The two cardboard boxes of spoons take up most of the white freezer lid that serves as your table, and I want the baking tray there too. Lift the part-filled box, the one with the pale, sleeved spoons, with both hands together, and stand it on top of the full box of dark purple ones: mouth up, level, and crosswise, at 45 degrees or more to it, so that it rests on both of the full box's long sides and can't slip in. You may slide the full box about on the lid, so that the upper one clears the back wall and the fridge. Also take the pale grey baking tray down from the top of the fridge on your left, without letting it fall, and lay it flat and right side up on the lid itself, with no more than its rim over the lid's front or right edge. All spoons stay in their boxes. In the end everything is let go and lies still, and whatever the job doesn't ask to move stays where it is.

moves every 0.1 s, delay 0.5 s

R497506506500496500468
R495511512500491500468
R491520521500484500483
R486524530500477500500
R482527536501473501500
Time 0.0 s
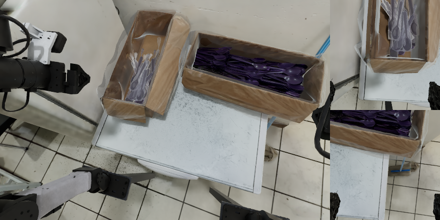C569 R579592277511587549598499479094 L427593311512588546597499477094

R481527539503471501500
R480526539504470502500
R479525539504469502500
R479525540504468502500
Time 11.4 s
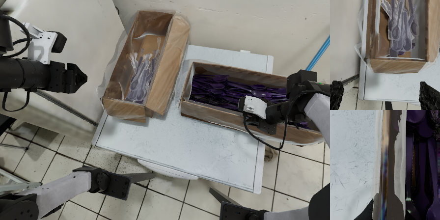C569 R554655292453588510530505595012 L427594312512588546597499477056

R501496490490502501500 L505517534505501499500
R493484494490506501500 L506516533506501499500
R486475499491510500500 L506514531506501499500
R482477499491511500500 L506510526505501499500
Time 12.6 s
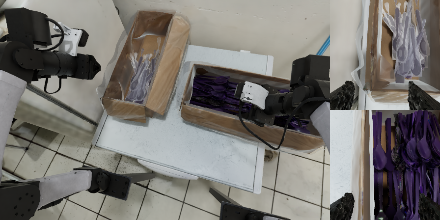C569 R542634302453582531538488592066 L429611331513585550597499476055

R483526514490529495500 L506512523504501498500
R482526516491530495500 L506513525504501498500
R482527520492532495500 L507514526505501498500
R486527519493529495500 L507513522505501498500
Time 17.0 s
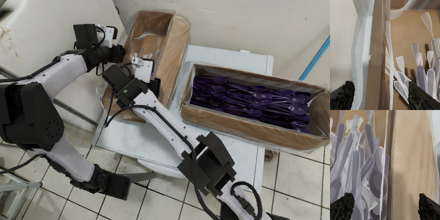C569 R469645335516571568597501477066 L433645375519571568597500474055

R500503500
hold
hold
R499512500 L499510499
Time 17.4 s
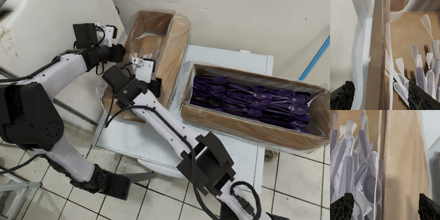C569 R471644335520569570597498474066 L433645375519570568597500474055

R499522500 L499520499
R499531500 L499530499
R498535501 L499540496
R496527503501499503486 L499535495
R495520504502499504487 L499525496
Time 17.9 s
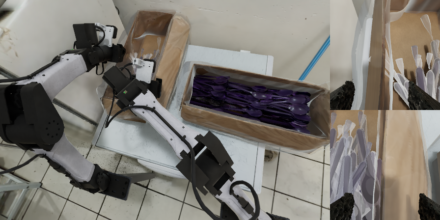C569 R471645335521569569596498474066 L433645375519570569597500474055

R494515504503499504479 L499515497500499500483
R495519502501499504485 L499513497500499500483
R496520500499498503467 L499514496499499500466
R495521498497498503474 L499515494498500501474
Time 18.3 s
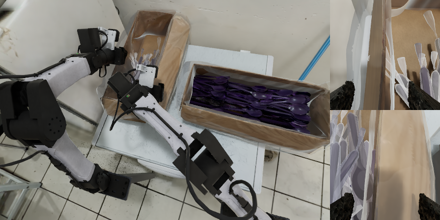C569 R473654334523570567596494474063 L433651375519570569597499474055

R495521497496497503486 L499514494497500501486
R496521496496497503500 L497513494497499501500
R496521496496497503500 L496512494497499501500
R496521496496498503500 L496513494497499501500
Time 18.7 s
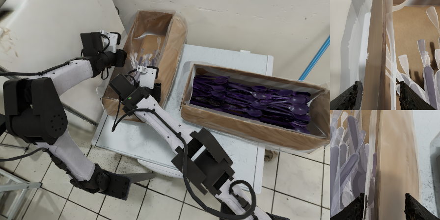C569 R473655336523567571596497472034 L433654376519569570597500474034

R496521496496498502485 L496512494497499501486
R496521496495498502485 L497510494497499501486
R499521495496499502490 L496508495497499501491
R499520496496499502491 L496508495497499501491
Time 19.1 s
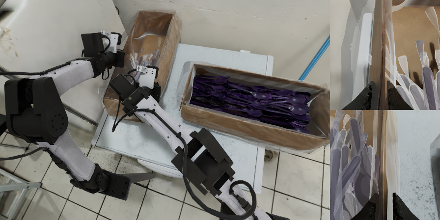C569 R472654336522566571596497473016 L434654376520569570596499474014

R499520496496499502491 L496508495497499501491
R499507493496499501491 L497500492498499501491
R499494490497499500491 L497492489499499500491
R500488487 L498485486
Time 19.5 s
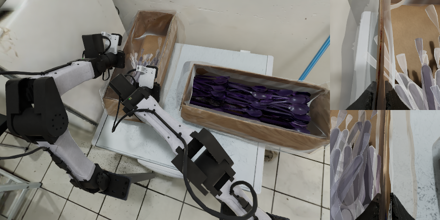C569 R472654336521567572596498474011 L434655376521569570596498473011

R499481485498499500491 L498478483499499499491
R500481486 L497479484
R500482488 L497480487
R500482492 L498479491
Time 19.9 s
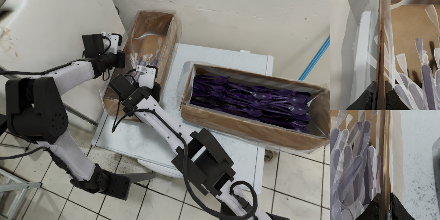C569 R472654336521566572596498474011 L434655376521568570596499473011

R500482493 L498479491
R501482493 L498479492
R501482493 L498479492
R501483495 L499480493
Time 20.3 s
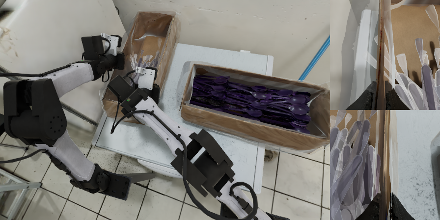C569 R471654334522567571596497473011 L434655374520569570596499473011

R501486498 L499482497
R501491501 L500484502503500499491
R500495504 L501487505504500499491
R500497504 L502490506504500499491
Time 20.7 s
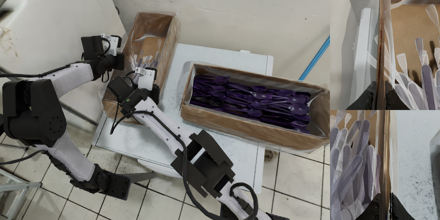C569 R471653333522568570596496474011 L434655372520570568596498474011

R500498504 L502491506504500499491
R499498504 L501491506504500499491
R499498503 L501491506504500499491
R499498503 L501491506504500499491
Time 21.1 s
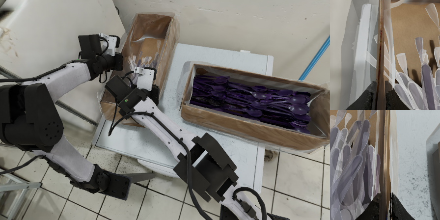C569 R471650331521569569597496475011 L434653370519572567597498474011

R498498503 L501491506504500499491
R499498503 L501492506504500499491
R498498502 L501493505504500499491
R499499502 L501494505503500499491
L501495504
L501497503
L501497503
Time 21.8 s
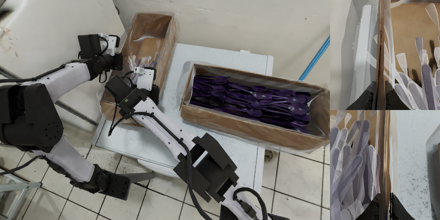C569 R471650331521569570597496475011 L433652370519571568597498475011

L501498503
L501498503
L501498503
R498501499 L501498502
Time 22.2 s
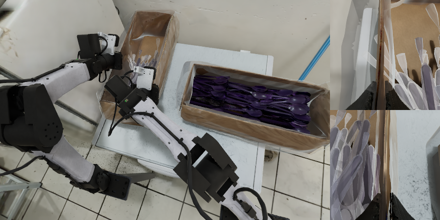C569 R471649332521568571597496475011 L433651371519570569597498475011

R498501499 L501498502
L501498502
R502489494 L503487497
R505478488 L506475491
R511459480 L510456482
R517444472 L514443472
R520437465 L516439465
R520438462498500498491 L516442463495499501491
R521443461497500498491 L518450461492499502491
R523446460496500497491 L519455460491498502491
R532454458496500497491 L528465458490498502491
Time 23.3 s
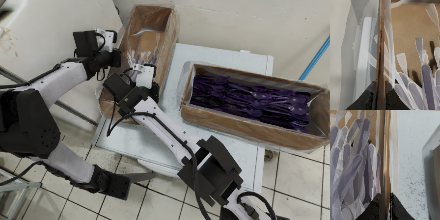C569 R473642330520567572597498475011 L435642369520567572597498474011

R541460457496500497491 L537471457490498502491
R546476461496500497491 L541486462491498502491
R544490468496499497491 L540501469491498502491
R540501476496499497491 L535512475491497503491
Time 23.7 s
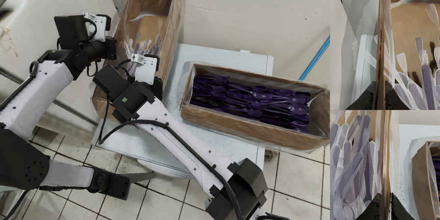C569 R479620322519566573597500475011 L441618361522563575596499473011

R525506485496498498491 L519515484491496504491
R524506487497497498491 L518514486492495504491
R527506488498497499491 L522513486493496505491
R535507484498498498491 L531514483493496504491
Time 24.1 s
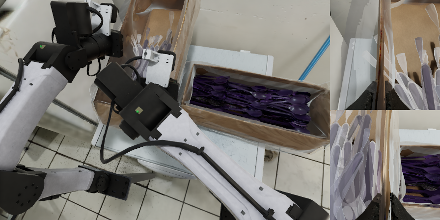C569 R494605310522566572596499472011 L458604350525563574596497471011

R526506488497498498491 L523514488493496504491
R527507490497498498491 L524516490493496504491
R529510490497498499491 L527518491493497505491
R538511486496499499491 L536520487493497505491
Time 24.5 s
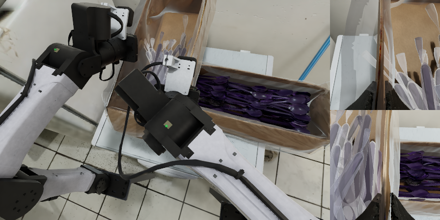C569 R502604305522566571596498472011 L466604346525564573595496470011

R529509489497499498491 L527518490493497504491
R527508490497499498491 L525517491494497505491
R528509490497499499491 L526517490494497506491
R536510486497499499491 L535518488494497506491
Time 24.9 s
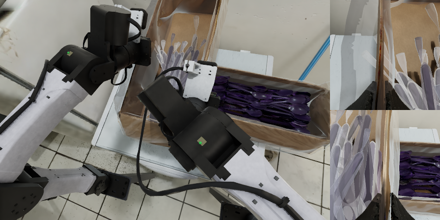C569 R512603301522566572596498472011 L476603341525564573595496470011

R528509489497499498491 L527517490494497505491
R527508490497498498491 L525517490495497505491
R528509490497498499491 L525517489495496506491
R536510487497499499491 L533518487495497506490
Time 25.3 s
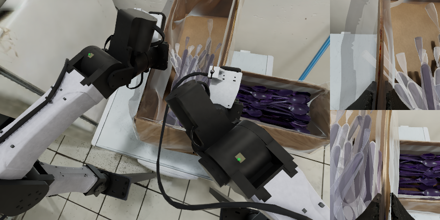C569 R524603296523566571596498471011 L489604337527564572595495469011

R528509489497499499491 L526517490495497506491
R526508490497498499491 L524516491495497506490
R527509491497498500491 L525516490495496507491
R535510487497498500491 L533517487496497507490
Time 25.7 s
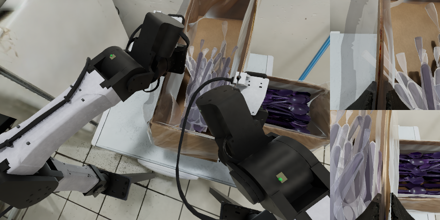C569 R534603293524566571595497470011 L499604334528564571595494468011

R526510490497498499491 L524518490496496506490
R524511491497497499491 L521519490496496506490
R524512493497497500491 L521518491497495507490
R522512494497498500491 L520519492497496507490
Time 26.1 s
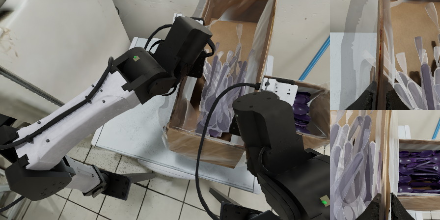C569 R546603288525566571595497469011 L511604330529565570594494467011

R516516495497498500491 L513524494497496507490
R508521499497497501491 L503528496497495507490
R503526502498497501491 L498532499498495508490
R501528503497497501491 L498535501498495508490
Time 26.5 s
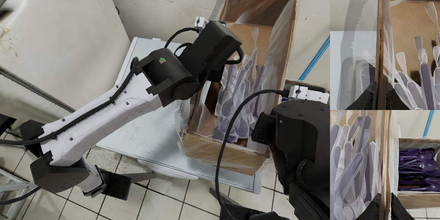C569 R556603284526566570595496468011 L521605326531566569594493466011

R500528504497498501491 L497537501498496507490
R500526504497498500491 L498535502499496506490
R501524504497499500491 L499532503499496506490
R500517504 L499524503500497505490
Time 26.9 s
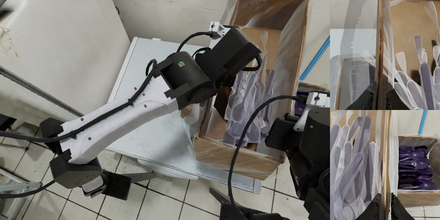C569 R562606282526566570595496468011 L528607324531567568593493465011

R501515504 L499522503500497505490
R501517503 L499525503500497505490
R501519503 L499526503500497505490
R500519503 L498527503500497505490
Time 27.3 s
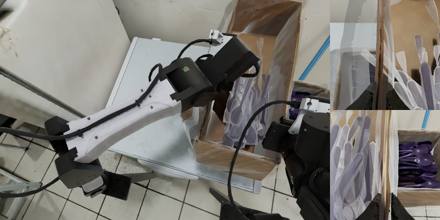C569 R562612282525568569595497469011 L527614323528569567594494467011

R500517503 L498524502500498505490
R500513503 L498520502500497505490
R500510503 L498517502501498505490
R500510503 L498516503501498505490
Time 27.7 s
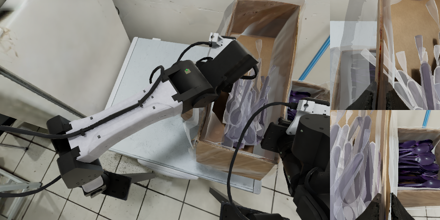C569 R562614282525567569595497469011 L528615323528569567594494467011

R500510503 L498516503501498505490
R500510503 L498516502501498505490
R499510503 L498516502500498505490
R499509501 L498516502500498505490
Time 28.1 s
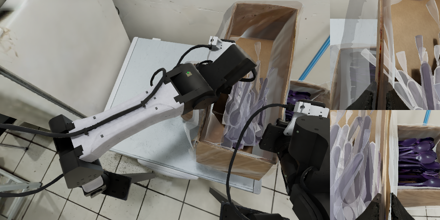C569 R562616282525568569595496469011 L528617323528569567594494467011

R499508500497499501491 L498516501499499505490
R499508500497499501491 L498516500499499505490
R498507499497499501491 L498516500499499505490
R498506499 L498515500498499504490
R498505499 L497515500498500504490
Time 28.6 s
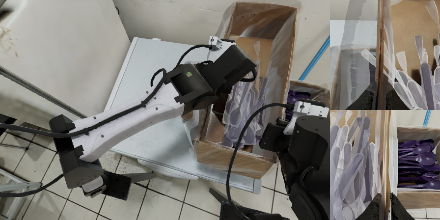C569 R563616283525567570595496469011 L527617324527568568595494468011

R498504498 L497514500497500504491
R498504498 L497514500497500504491
R498504498 L497514499497500504491
R499504498 L497514499497500504491
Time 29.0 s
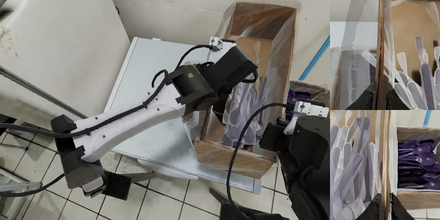C569 R563616283525567570595497469011 L528617324526567569595495469011

R499504498 L497514499497500504491
R500504498 L497514499497500504491
R500500499499500500491 L498507500498500502491
R501497500 L500500500500500500491
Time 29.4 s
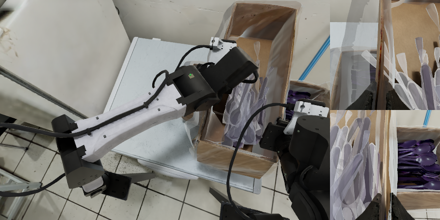C569 R563616283525567570595497469011 L528618324526567570595496469011

R500497500500500500514 L500501500500500500514
R500497500500500500511 L500501500499500500511
R500497501500499500508 L499501500499500501508
R500493501 L494502497499502505500
R500491501503499500500 L493501496499503506500
R500491501503499500500 L493502496499503506500
R500491501503500500520 L493502496499503506519
R499491501503500500520 L493502496499503506519
R500491501503500500511 L493501496499502506512
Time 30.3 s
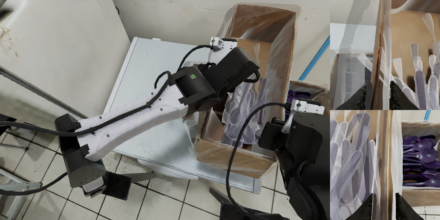C569 R563618283525569567595495469021 L530617325528565571595491471021

R501492501 L493501496499502505500
R501493501 L494500497499501503500
R501494501 L497498498
R500493501 L496485493
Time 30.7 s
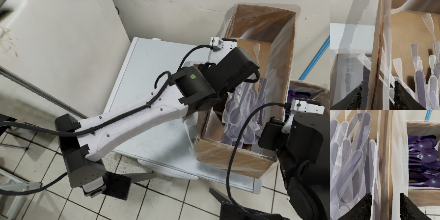C569 R563618283525569568595496470035 L530618325528565571595491471034

R500493501 L494472488
R500494500 L485460488501500499500
R500496499 L476450489503499499500
R500497498 L468446492504499498500
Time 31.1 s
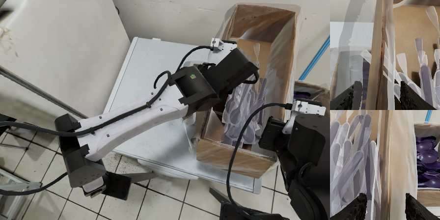C569 R563617283524569569595496470040 L528619325526567570595496469040

R500497498499501500510 L462446497506498499500
R500497498499501500510 L457451502507498500500
R500496498500501500505 L453459506507498502500
R500499499 L460473508506497502500
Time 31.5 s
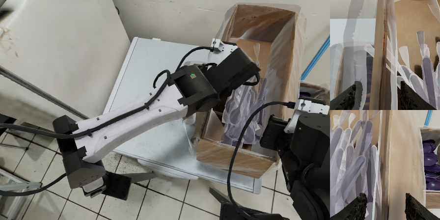C569 R563615283524567570595497470041 L526617322523570568595499468040

R500498498 L460477508506497503500
R501497498 L460478506506498504500
R501495498 L454474507507498504500
R500496499 L461474507506497502500
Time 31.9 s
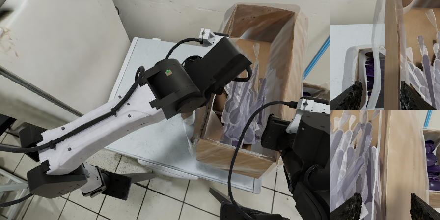C569 R563614283524567570595497470050 L518604319525568569594500466040

R500496498 L461471506507498502500
R500496498 L461473505507498503500
R500496498 L454474506506498504500
R500497498 L462478505505498503500
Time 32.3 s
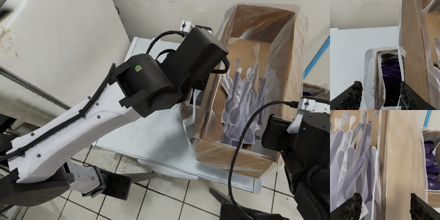C569 R563613283524567570595497470050 L507600321522566571594505467040

R500497498 L463476504506499503500
R500497498 L463478503505500504500
R500495498 L457477503505500504500
R500496498 L465479502504500502500
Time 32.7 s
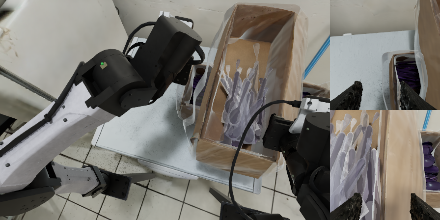C569 R563611282524567570595497470050 L495593323519564575594510468040

R500497498 L466479500504502502500
R499497498 L466479501504502503500
R499496498 L460478503505502504500
R499497499 L469481501504502503500
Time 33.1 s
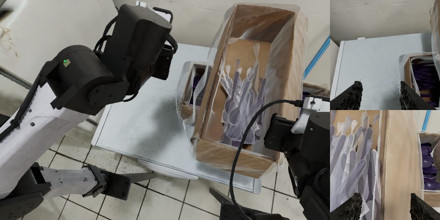C569 R563609282524567570595497470050 L483587325515561578594516470040

R499498499 L469479499505502503500
R499498498 L468479500504503504500
R499497498 L461476502505502504500
L470477500505502502500
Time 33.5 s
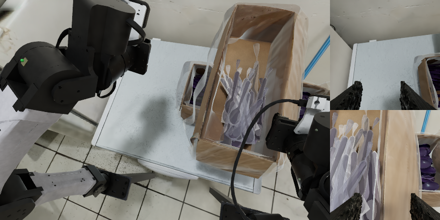C569 R563607281524567570595497470050 L473582326513559579593520470040

R499499499 L471471499507503502500
R499499499497501500500 L469467499508503503500
R500497500 L461463501509502503500
L471467499508503502500
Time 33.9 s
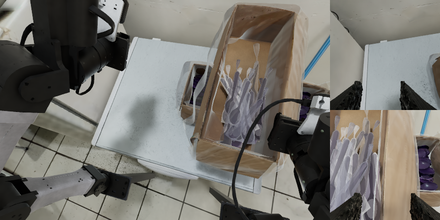C569 R562604281524566571595497470050 L461578328509559580592527470040

R500502500497502499500 L473467498508504502500
R499502499497502499500 L472467498508504504500
R500499500498502500500 L463465500508503505500
R501500500498502500500 L473469499508503503500
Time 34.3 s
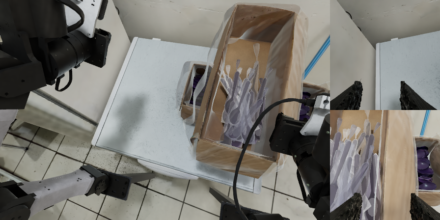C569 R562602280524566571596498470050 L451575329506558581590532471040

R502501500498503499500 L475469499508504504500
R502501500497503499500 L474470499507505505500
R502500500497503499500 L466465500508504506500
R502500501498503499500 L476471502507504504500
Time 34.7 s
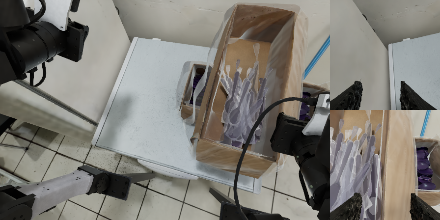C569 R561601280523566571596497471050 L440569331503555583588538472040

R502501501498503499500 L479478505505505505500
R502502500498503499500 L477482508503505506500
R502500500498503499500 L467478509504504507500
R501499500498503499500 L466475507505504508500
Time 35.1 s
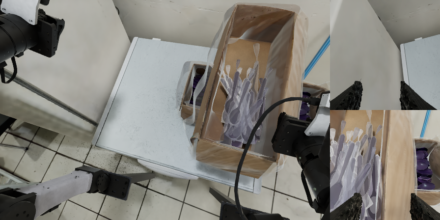C569 R561599279523566571596498471050 L429562331499552586586544474040

R501498500498503499500 L469477505505506508500
R502500501498503499500 L482483504504506506500
R503502501497503499500 L484488505504507506500
R503502501497503499500 L486491505504507506500
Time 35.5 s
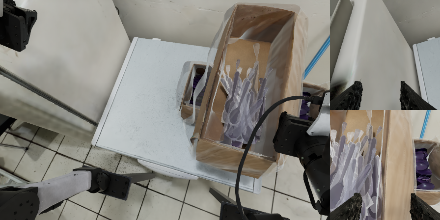C569 R561597279523566571596498471050 L416555332495549587582551476040

R503502501497503499500 L482490505505506506500
R503503501498503499500 L486489506506505505500
R503503501498503499500 L490489507507505504500
R503504501498503499500 L492489508507505504500
